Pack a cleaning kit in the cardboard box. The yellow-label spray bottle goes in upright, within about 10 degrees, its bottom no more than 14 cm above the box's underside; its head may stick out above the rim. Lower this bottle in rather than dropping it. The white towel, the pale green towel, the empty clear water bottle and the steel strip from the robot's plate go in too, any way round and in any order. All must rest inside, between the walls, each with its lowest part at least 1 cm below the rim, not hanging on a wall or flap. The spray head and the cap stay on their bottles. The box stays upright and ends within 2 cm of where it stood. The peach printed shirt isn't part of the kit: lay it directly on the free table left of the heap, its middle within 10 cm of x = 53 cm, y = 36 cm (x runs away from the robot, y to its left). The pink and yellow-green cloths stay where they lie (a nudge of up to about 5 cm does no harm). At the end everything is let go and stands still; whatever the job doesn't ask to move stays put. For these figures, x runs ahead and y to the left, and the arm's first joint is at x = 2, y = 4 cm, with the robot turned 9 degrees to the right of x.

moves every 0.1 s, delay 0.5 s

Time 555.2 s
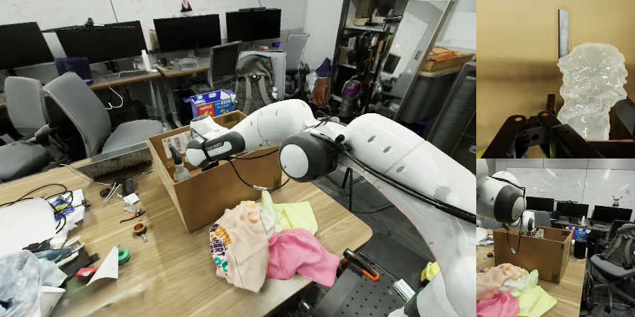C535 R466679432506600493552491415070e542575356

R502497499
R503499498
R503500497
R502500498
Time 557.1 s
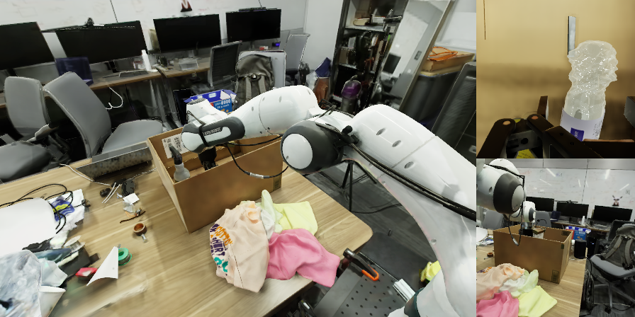C535 R464656436504600498553496415076e544564354

R508435471498521503500
R510457465498530503500
R513474460498535502500
R516490458498538501500
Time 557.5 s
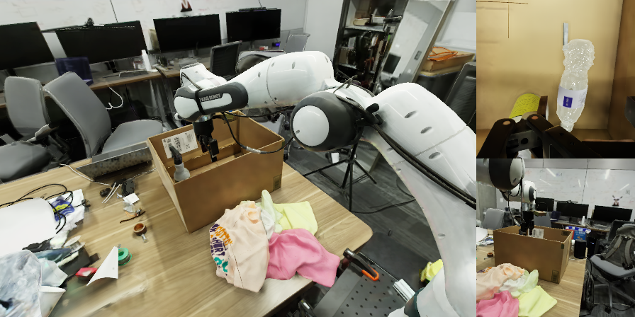C535 R465627436504600500553499415076e547549351

R517498460499539501500
R517502461500540502500
R517503461501540502500
R517502460501541502500
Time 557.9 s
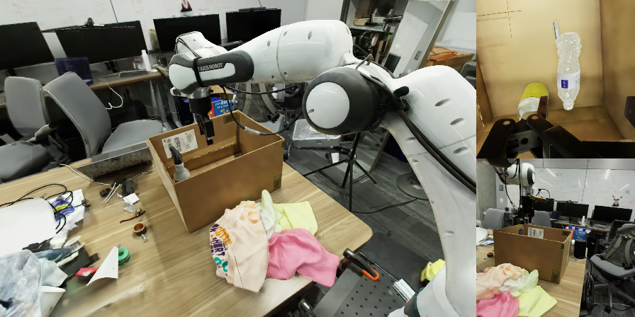C535 R465610431502600500537500407076e550540347

R517501460501541502500
R517502458501540502500
R517502458502540502500
R518505455502540502500
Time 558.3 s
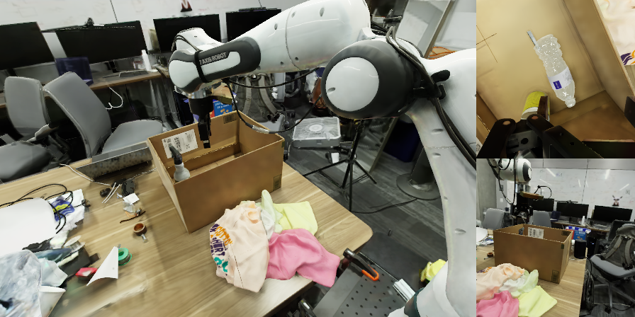C535 R468608422502600498500498400076e554529341

R518506453502540502500
R520510448501540503486
R522513444501540503486
R527521435501539503489
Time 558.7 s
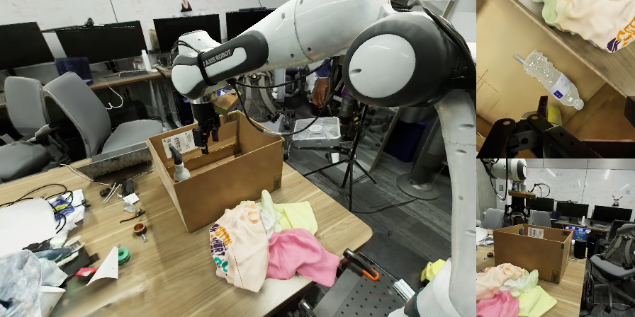C535 R472609412502600499458500409076e558520333

R531528427502537503500
R534536421502531503500
R536540418501526503500
R533535428501520503500
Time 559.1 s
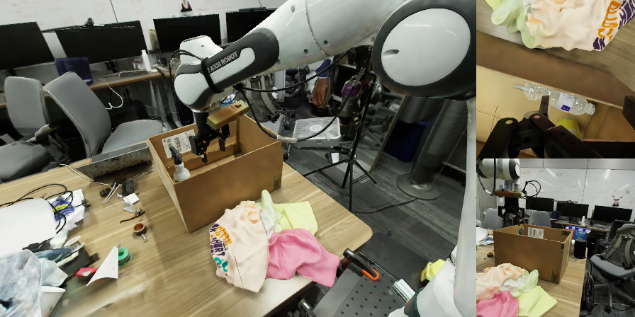C535 R475611402503600499430501428069e562514326

R529529440501517503500
R520516460501512503500
R513506476501508504500
R506500486501505504500
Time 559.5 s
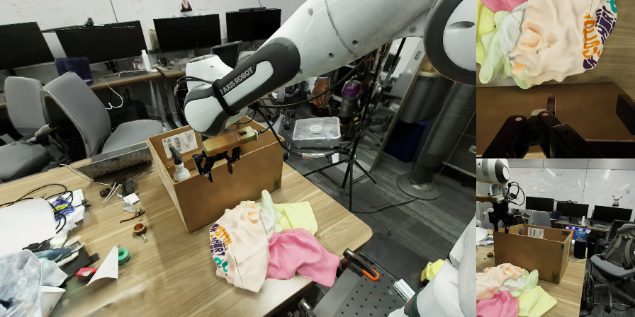C535 R481620384503600499411502455062e567508317

R503498490501503504500
R502498492501503504500
R501499492501503503500
R502499492501502502500
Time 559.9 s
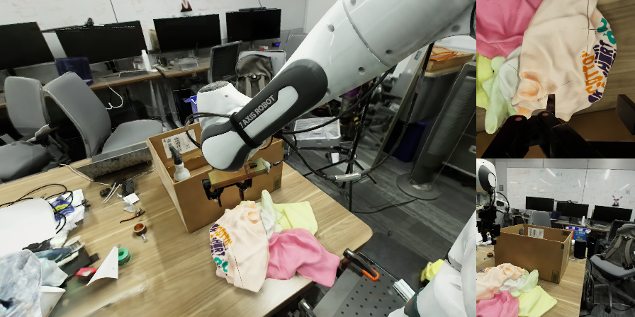C535 R488629369504600499405503468062e572505310

R501499494
R500499496
hold
hold
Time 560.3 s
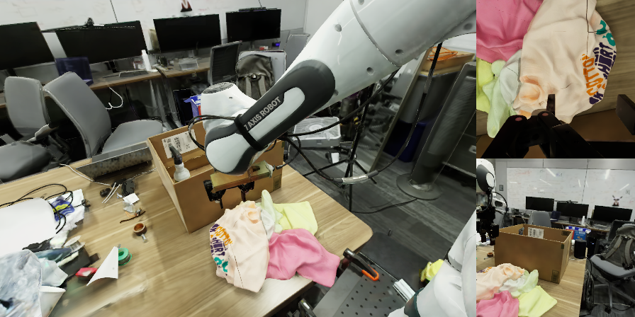C535 R489629368502600500405502470062e573504309

R499501502
R499501502
R499501502
R499501502
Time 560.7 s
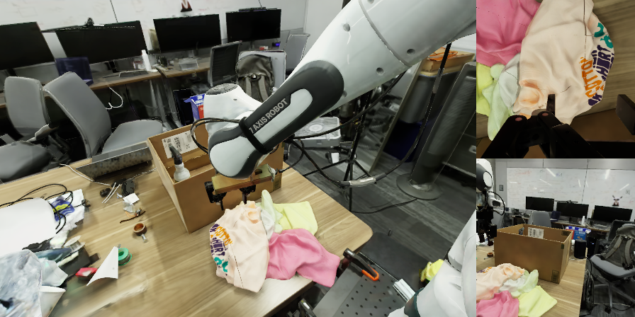C535 R489628366500600501404500471062e575503307

R499501502
R499501502
R499501501
R499501501
R498501501
R499501501
R499501501
R499501501
R499500501
R499500501
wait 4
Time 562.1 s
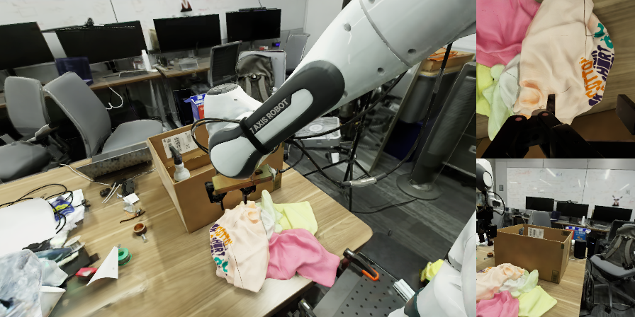C535 R489628366500600500404500471062e575503307

hold
R501512500
R501524499
R501546499
R502565498
R504579498
R504585498
R504578499
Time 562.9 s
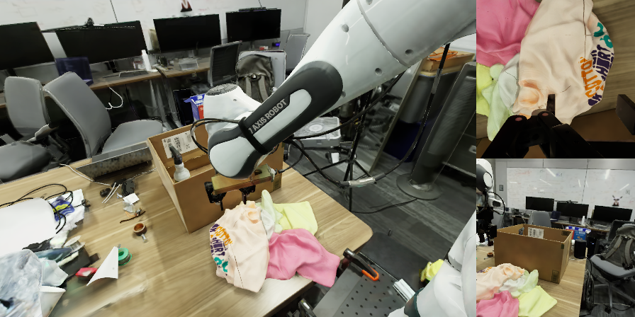C535 R489629366500600500404500471062e574504308

R503569500
R503555502
R501545503
R500532504
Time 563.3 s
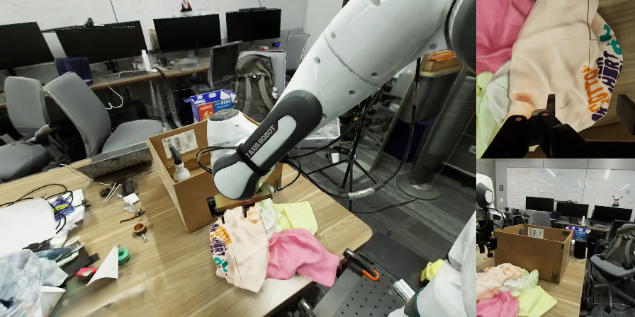C535 R488646365500600499404500470062e567508315

R498523504
R498515504
R498510504
R499506503
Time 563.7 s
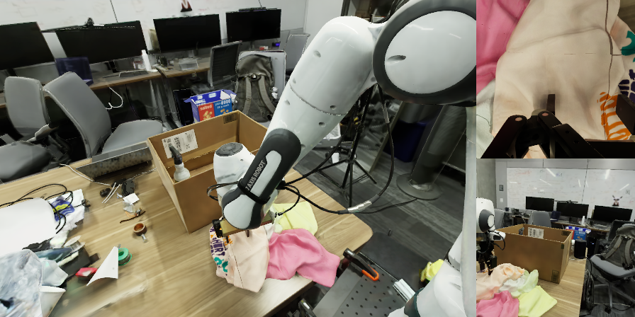C535 R490667364500600498404500470062e557516324

R500505503
R501503503502500500460
R501502503502500500460
R501501503502500500460
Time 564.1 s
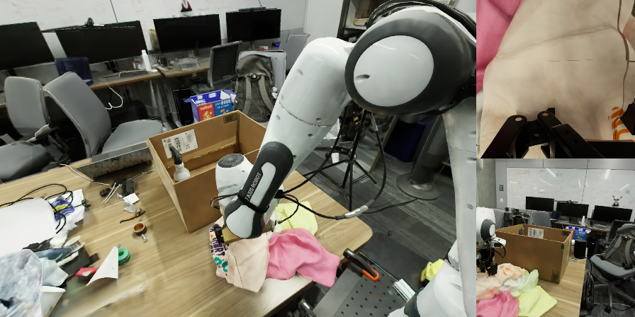C535 R490674364500600498404499471062e553520328

R501501503502500500460
R502501503502500500460
R502501502502500499466
R502501501502500499473
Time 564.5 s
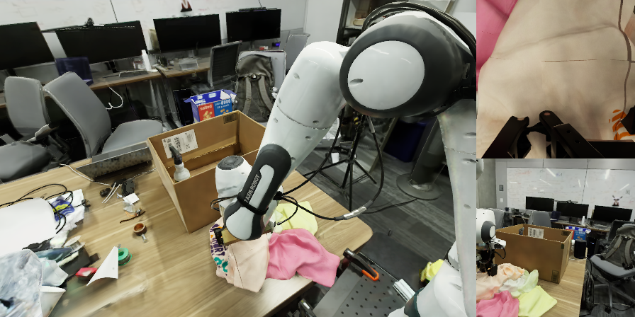C535 R489676364500600498404499471051e552521328

R501500499501501499473
R501500499501501500473
hold
hold
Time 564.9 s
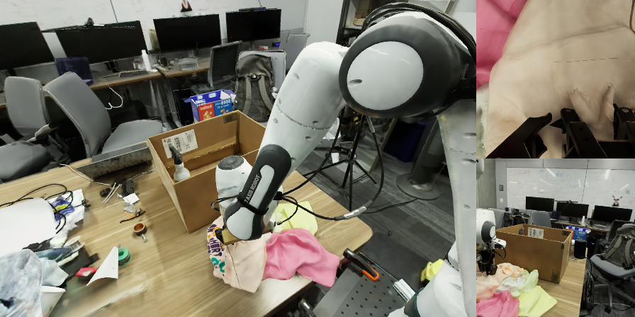C535 R489676365499600499404499470027e552521328

hold
hold
R502500499
R502500499
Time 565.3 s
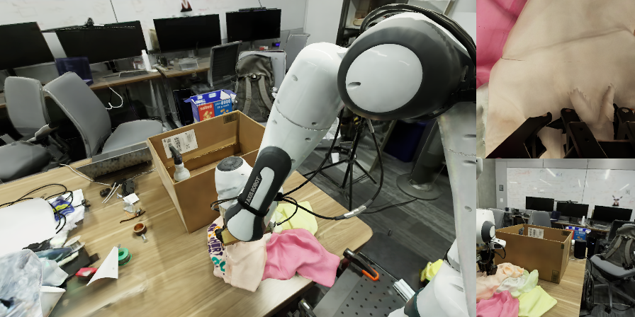C535 R489676365500600500404500471027e551521328

R502500499
R502500499
R502500499
R501487498
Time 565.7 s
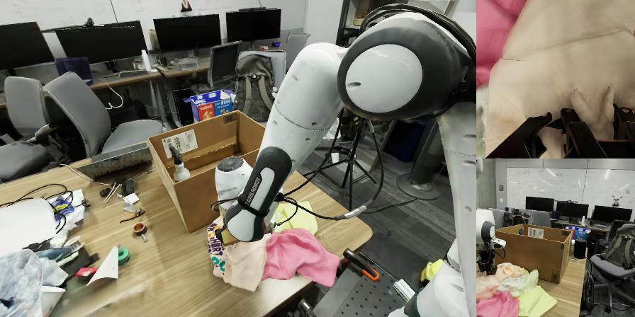C535 R489676365500600500404500471027e551521328

R501475498
R488470486
R475468474
R460473458
R450480448
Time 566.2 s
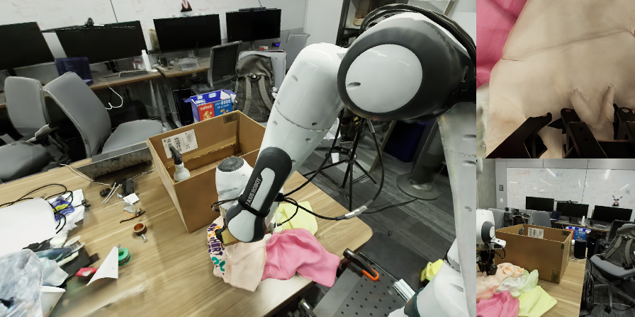C535 R489676365499600501404500471027e551521327

R445487446
R443491448
R442494452
R441498454498500498490
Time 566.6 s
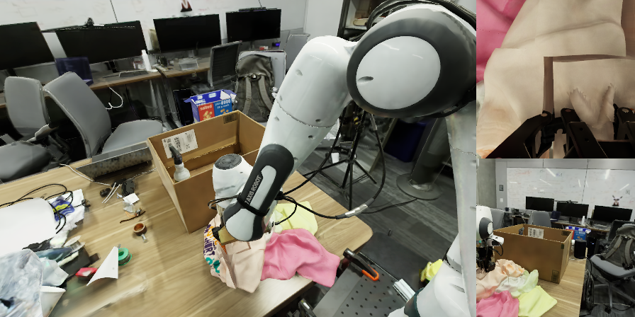C535 R486671363499600502404499471027e552519325

R440500455498500498490
R439501454498500498490
R438501453498501497490
R438501453499501497490
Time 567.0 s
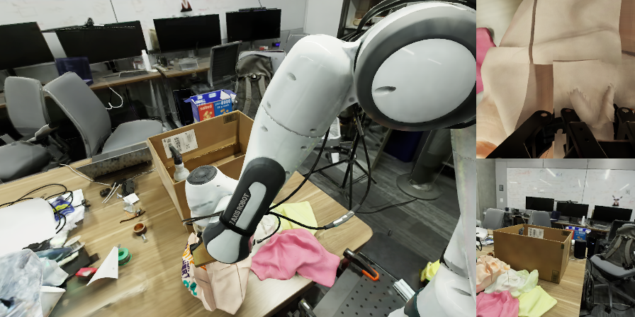C535 R471668346498600502404499471027e547519317

R443507458
R449512464
R464517477
R475519489
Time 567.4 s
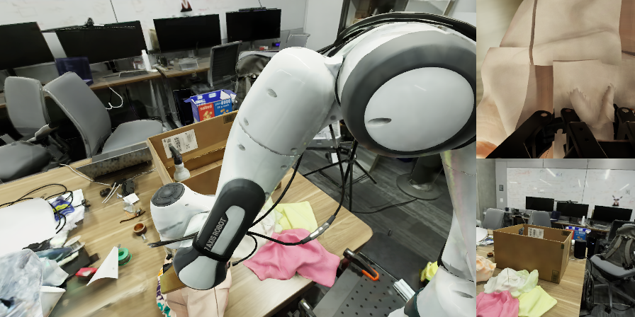C535 R456668331498600501405498470027e540523312

R484515498
R489511502
R491505503
R492502502
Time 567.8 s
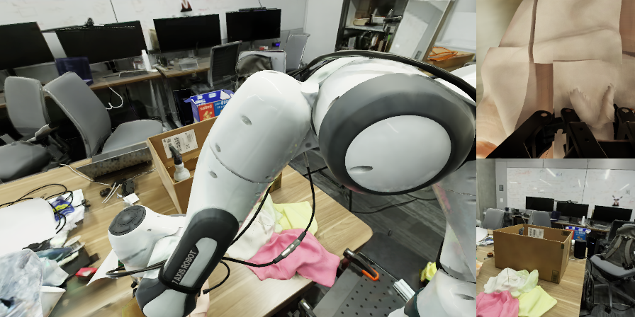C535 R442670318498600501404499471027e533529308

R493500501499500499531
R493500501499500499531
R493500501499500499531
R494499501499500499523
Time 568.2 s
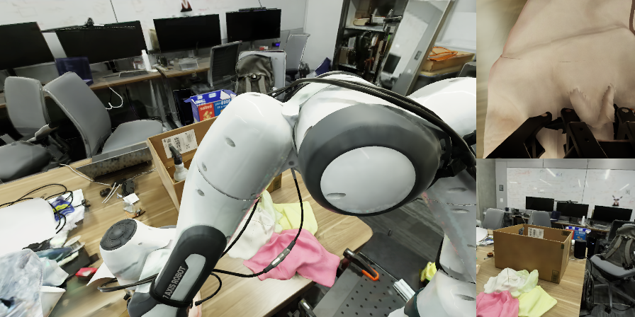C535 R438675316499600501404500471027e529534307

R494499501499500499515
R494498501499500499507
R495499501
R497499500
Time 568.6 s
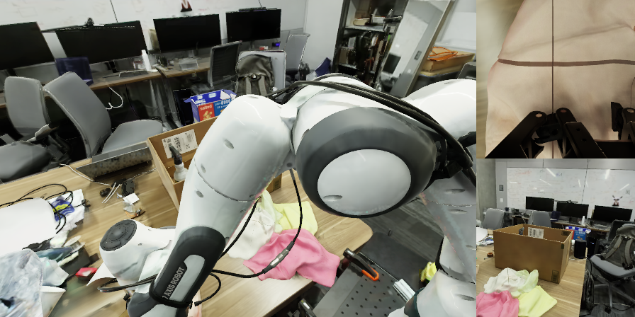C535 R438676316499600501404500471043e528534308

hold
hold
hold
R501500498
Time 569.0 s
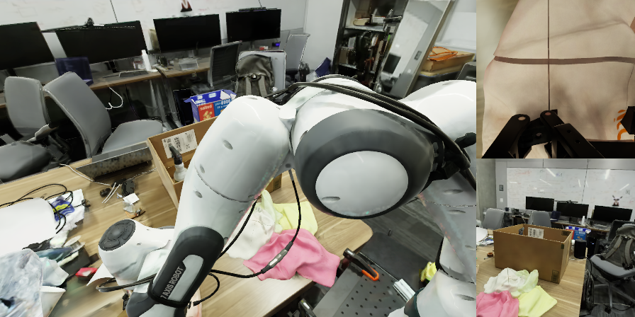C535 R437676316499600501404499471058e528535308

hold
R501486499
R501472499
R510449507500497500484
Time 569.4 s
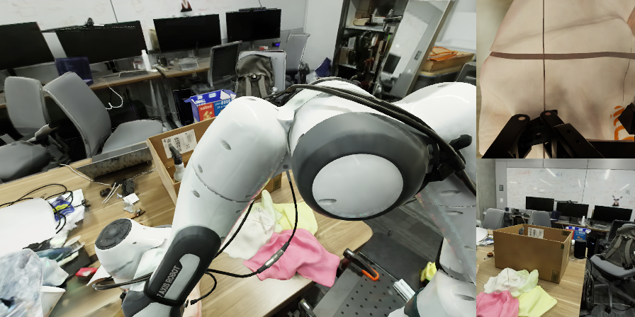C535 R436676317500600501404500471058e527536308

R520429515500495500484
R541429531500490500487
R561437542500486500495
R577453550500484500500
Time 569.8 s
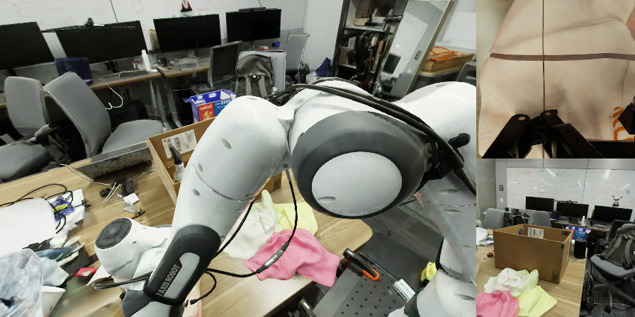C535 R436675316500600500404500471058e528535308

R585465553499482500500
R586470552499481500500
R583471550499481501500
R580471548500481502500
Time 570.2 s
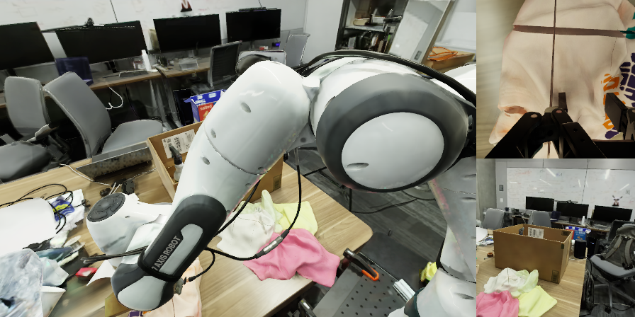C535 R438660322500600500407500464042e535527310

R578470547500481503500
R577470547500481503500
R576470548501481503500
R576470550501481503500
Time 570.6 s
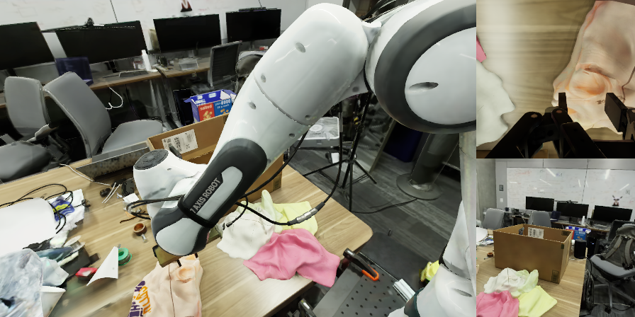C535 R459650341502600500415502448041e550516313

R576470550501481502500
R575470549501481502500
R572471547500481502500
R561475538500484502500
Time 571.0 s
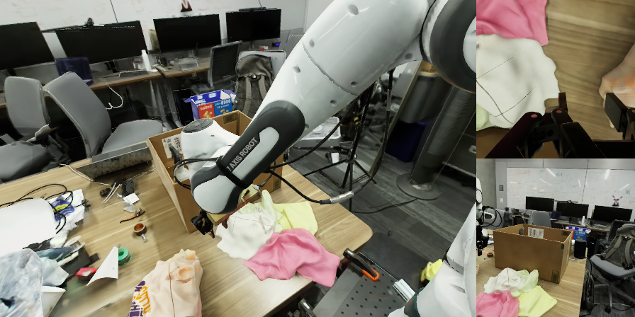C535 R480643358502600499427501432041e564508314

R550478530500487502500
R530485514500492502500
R515491502500496502500
R505495495
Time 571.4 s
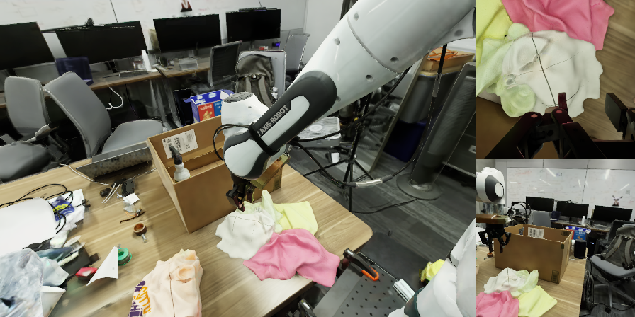C535 R501636376502600500442501418041e574504312

R502496493
R502496493
R502496493
R502496494
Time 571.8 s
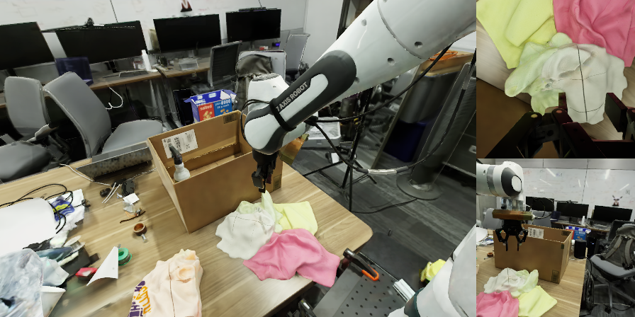C535 R515630388502600499453500411041e580503310

R502496496
R501497498
hold
hold
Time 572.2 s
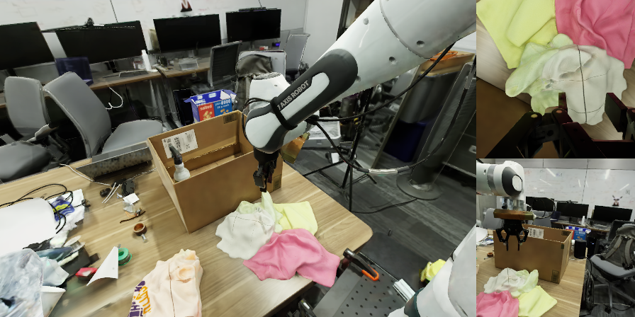C535 R516630387501600499454500411041e580503310

R499502502
R499503503
R498502503
R498502503
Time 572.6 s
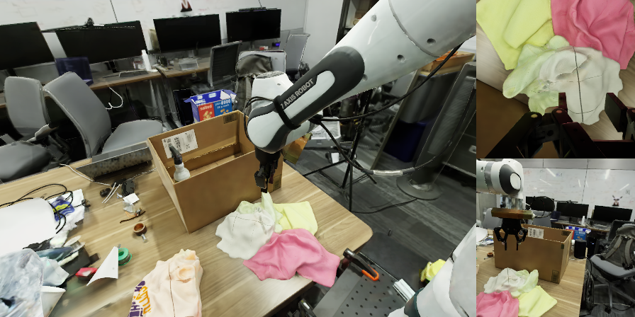C535 R516629385500600499454499411041e582502308

R498502502
R498502502
R499502501
R499502501
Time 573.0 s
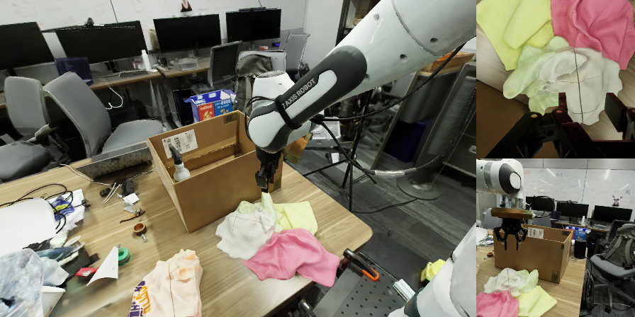C535 R517629385500600499454499411041e582502307

R499502501
R499502501
hold
hold
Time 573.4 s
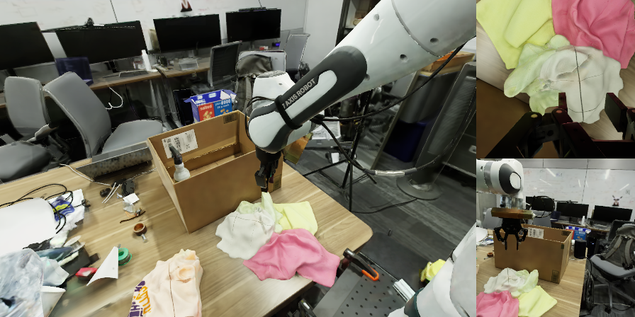C535 R516629386500600500454500411041e582502308

hold
hold
hold
R499511501501499500500
R499523502501498500500
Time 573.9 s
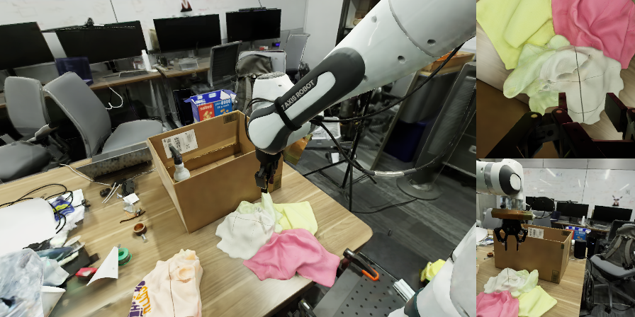C535 R516630386500600499454499411041e582502308

R500547502500496500500
R502566502500495499500
R503579502499495499500
R504583503499495499500
R504576504500496499500
R503567504
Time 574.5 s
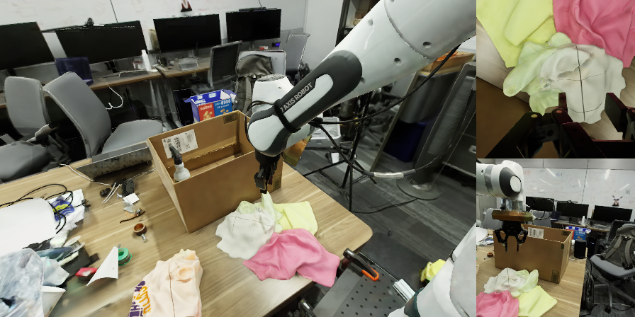C535 R516632386499600500455500411041e580503310

R503554504
R501545505
R501534506
R500525506
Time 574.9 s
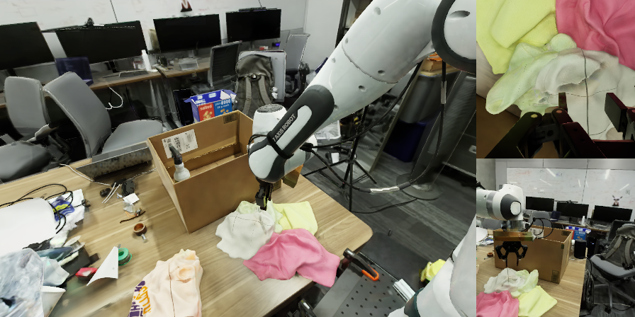C535 R515653386499600500459499409041e572508321

R501517505
R501511505
R501507504
R501505503
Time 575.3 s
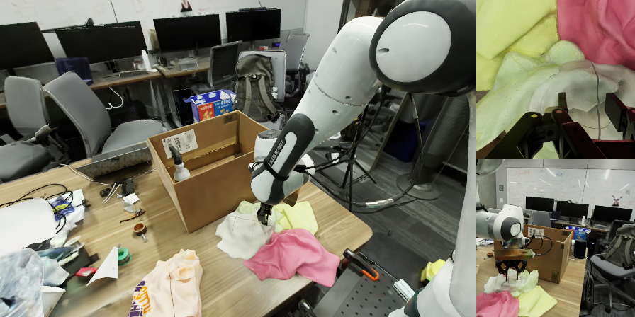C535 R516670386499600499459499409041e564516331

R502504503500499499460
R502503503500499499460
R502502502500499499461
R502501502500499499470
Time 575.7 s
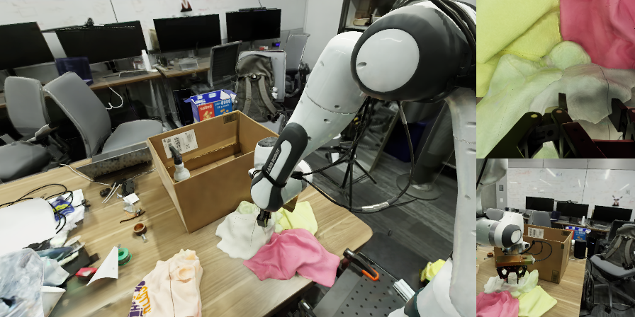C535 R516676386499600500459499409041e561519334

R503501502500499499478
R503501501500499499479
R503501501500499499479
R502500501500500499479
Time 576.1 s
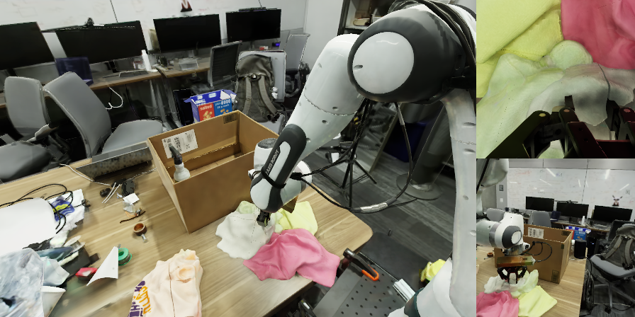C535 R516677387499600500459499409026e561520335

hold
hold
R500490499
R500480499
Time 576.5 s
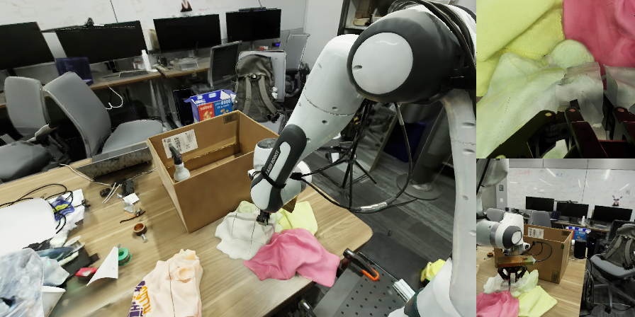C535 R516677387499600500460500408021e561520335

R498466499
R496453498
R491441496
R486434494
